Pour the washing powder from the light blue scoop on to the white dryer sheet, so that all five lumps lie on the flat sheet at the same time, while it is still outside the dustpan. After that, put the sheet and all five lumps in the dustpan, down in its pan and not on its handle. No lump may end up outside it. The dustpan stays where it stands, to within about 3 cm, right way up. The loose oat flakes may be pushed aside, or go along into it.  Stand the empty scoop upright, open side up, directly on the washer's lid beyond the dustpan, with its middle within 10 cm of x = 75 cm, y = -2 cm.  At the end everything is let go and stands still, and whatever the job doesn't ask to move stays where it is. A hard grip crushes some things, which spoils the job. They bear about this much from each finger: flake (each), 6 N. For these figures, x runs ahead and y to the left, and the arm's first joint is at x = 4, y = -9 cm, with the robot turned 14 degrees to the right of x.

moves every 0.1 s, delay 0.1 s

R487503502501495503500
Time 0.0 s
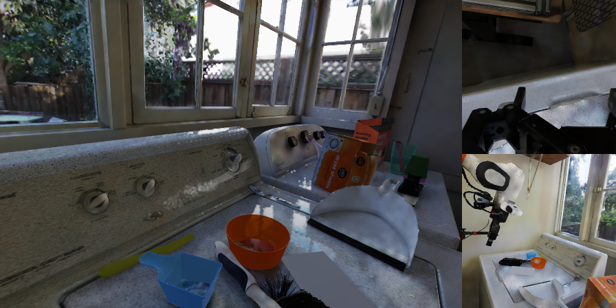C515 R602518306505594466423482438088e696423268

R474505504501490506500
R460508505502485508490
R450509506501482510490
R453508506501483508493
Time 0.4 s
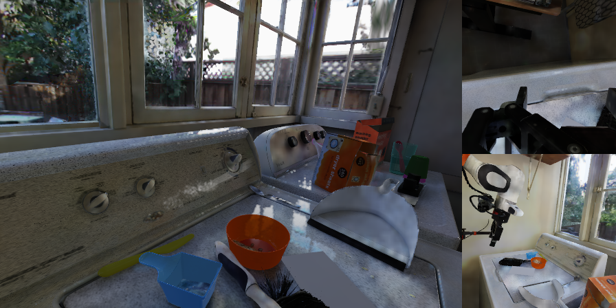C515 R596519307503595468430479432082e694423270

R451508507500482509495
R449508508501481510495
R456506507501484509500
R454507507501483509494
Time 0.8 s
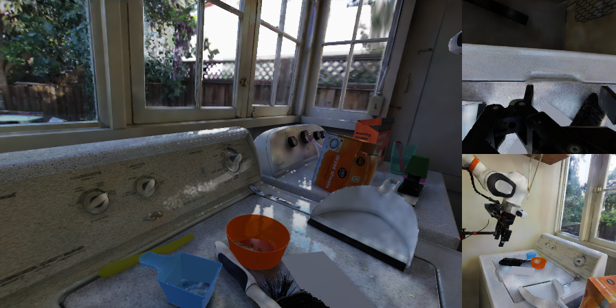C515 R582523308499595470447474419073e685422277

R451508507501481510494
R458506506501484509500
R455507506501482509495
R452508507501481510495
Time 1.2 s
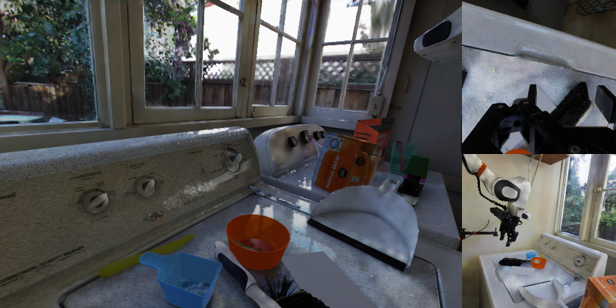C515 R572525310496596471463472412066e678422282

R459506506501484509500
R456508507501483510494
R453509507502481511494
R461506506502484509500
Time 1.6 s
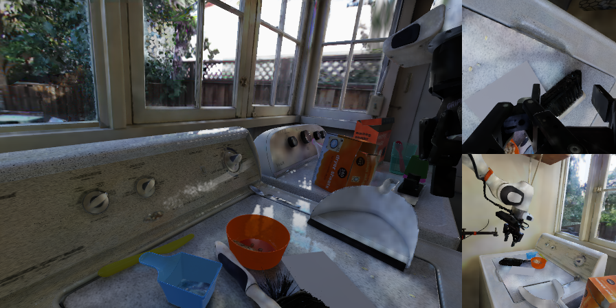C515 R562528311493596472478471407058e671423286

R457507505501482510495
R454508506502480511495
R448509508502477513491
R445511508502476513495
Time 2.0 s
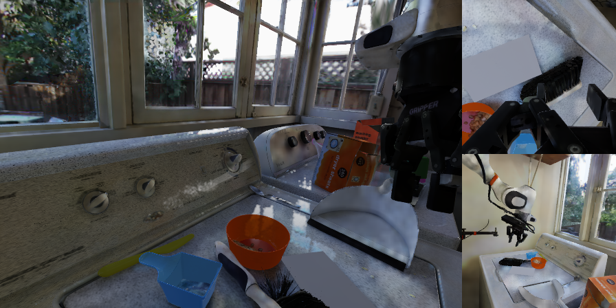C515 R552530312489595472498472404050e664425291

R444513507502476514491
R444513507502476514495
R445513507502475514489
R446512506501475515494
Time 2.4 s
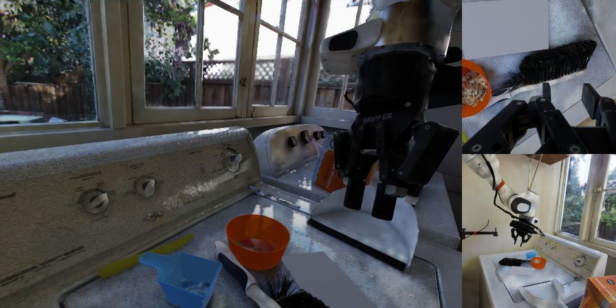C515 R537535314483594471528476407039e654429297

R447511507501475515494
R448511507501475515500
R449511507501475515500
R450511507501476516500
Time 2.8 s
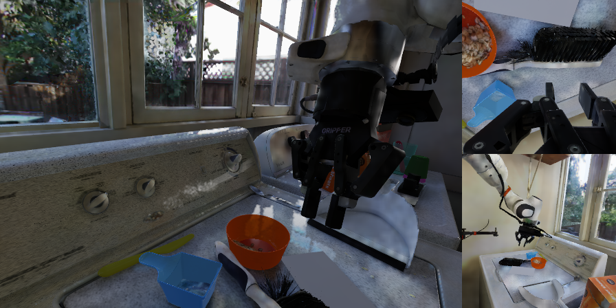C515 R525539316479593469553484417033e645435302

R451511507501476516500
R453511508500476516500
R454510507500476516500
R455510508500476516500
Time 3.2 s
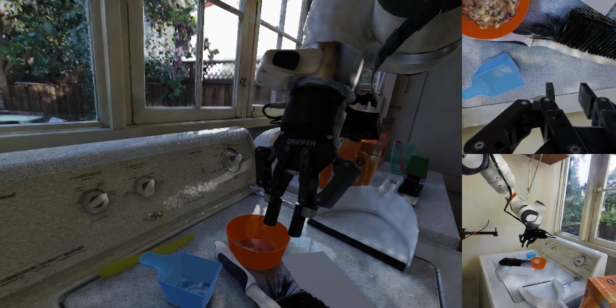C515 R514544317476590465573493432033e638441307

R464506506500483512500
R467505506500484511500
R471504505500485510500
R473503504501485510500
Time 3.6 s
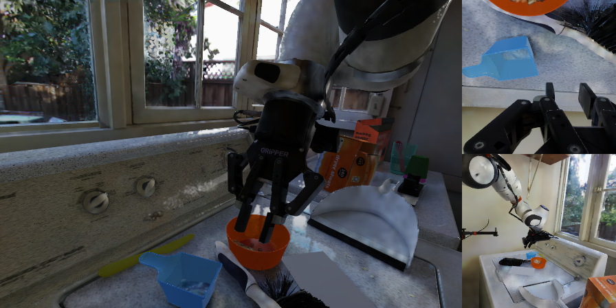C515 R506547318473588461584502445033e632448312

R479502504500488508500
R483502504500489506500
R485501505500490506500
R486500505501490505500
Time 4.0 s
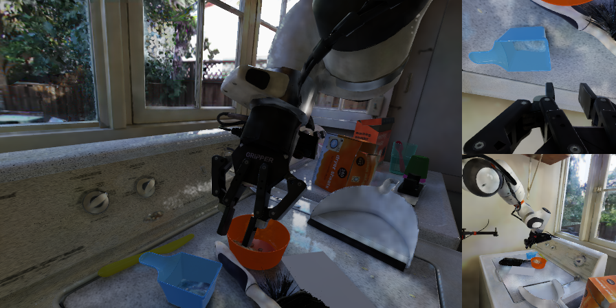C515 R501549318470586459588508454033e630452314

R487501504501490505500
R488501504501490504500
R489501504501489504500
R492500504500492503500
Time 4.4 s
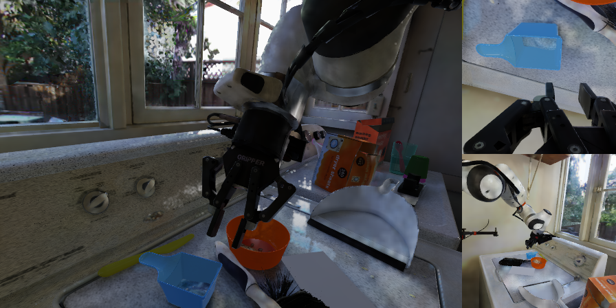C515 R498550318470585457591513461033e628455316

R494499504500494502500
R497498504500496501500
R498497503500496500500
R499496502500497500500
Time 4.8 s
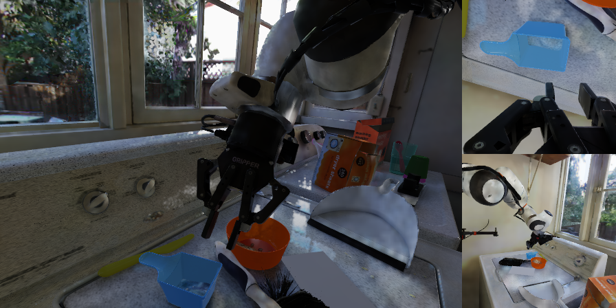C515 R497550319469585456592514463033e627457316

R499496502
R499497503
R500499502
hold
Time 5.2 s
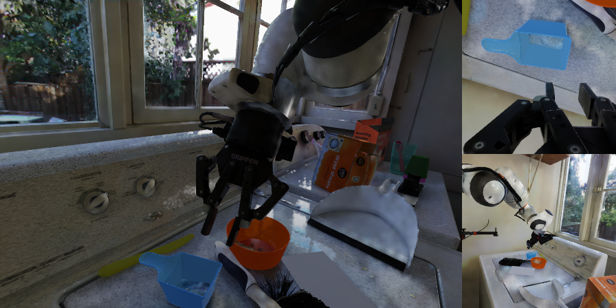C515 R497549319470585456593514465033e627458317

hold
hold
hold
hold
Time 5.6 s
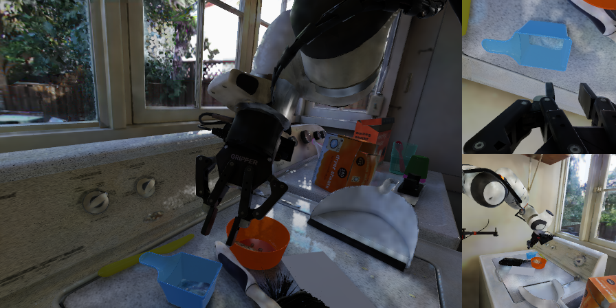C515 R497550319471585456593514466033e626458317

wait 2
R500512499
R499525497
R498538495
R496546494
R494544494
R493539494
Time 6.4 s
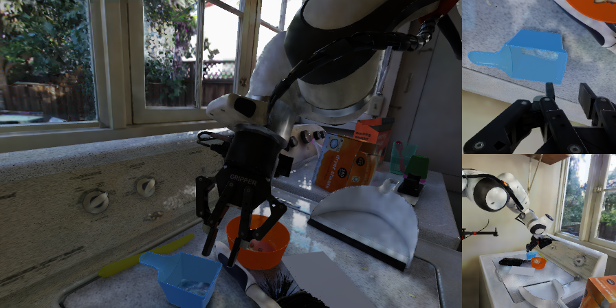C515 R497560318472584454593512466033e624462318

R492528496502500502500
R492520498503501502500
R492511500503501502495
R493505501503501502495
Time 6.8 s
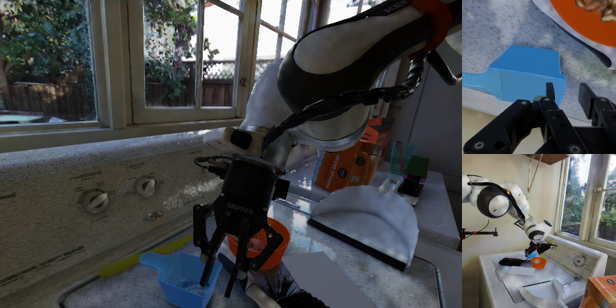C515 R497568316473584454594512467032e622466319

R493502502502501502500
R493501502502501502500
R494502502502501502500
R495503502502501502500
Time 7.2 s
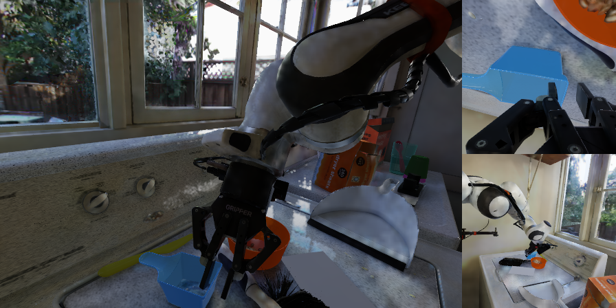C515 R497568316473585454594513467028e622466319

R495503501
R497503501
R499502501
hold
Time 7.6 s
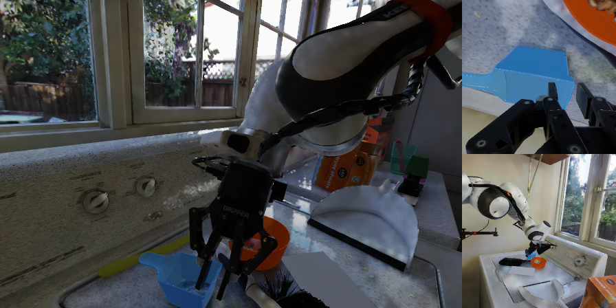C515 R495568316471585455593514467028e621467319

R501500502500501500471
R501499501500501500471
R501499500500500500475
R501499499500500500484
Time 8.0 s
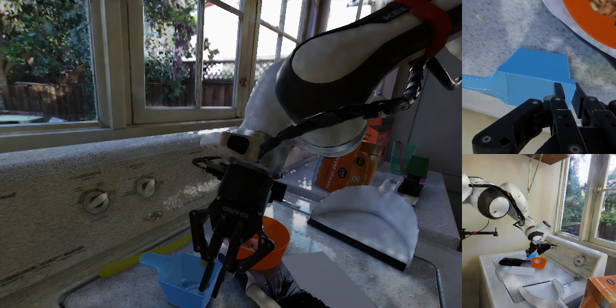C515 R495569317470585456593515466006e621467319

R502499499500500500493
R502499499
R502499499
R502499499
R502499499
R502499499
R502499499
R502499499
R502486499
R502474499
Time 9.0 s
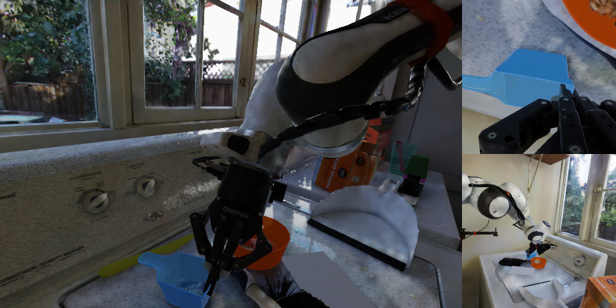C515 R495569317470585456593515467002e622466318

R501458499
R502447499
R505458497498500498498
R506473496497501497498
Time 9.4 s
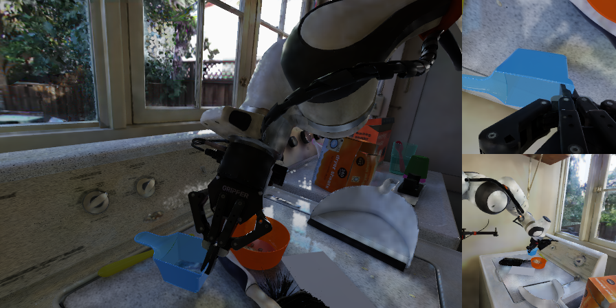C515 R494557318468585458593519468002e623462317

R507488496497501496498
R507499496496501496498
R506501497496501496498
R505500498496501497498
